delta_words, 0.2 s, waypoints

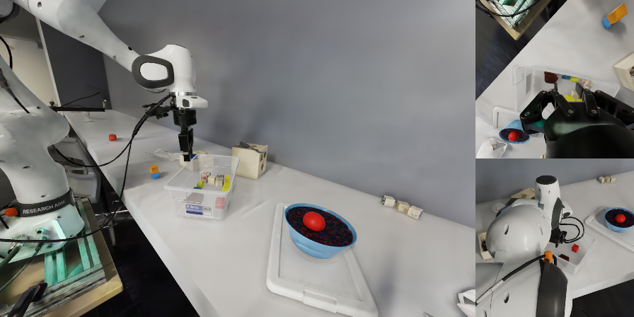R -169 211 624, 4 100 -2, -9 2 100, 50. Camera 370, 1 32 95, 100 -5 0

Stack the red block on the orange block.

R right 32 down 2 near 20 cw 6 open 1
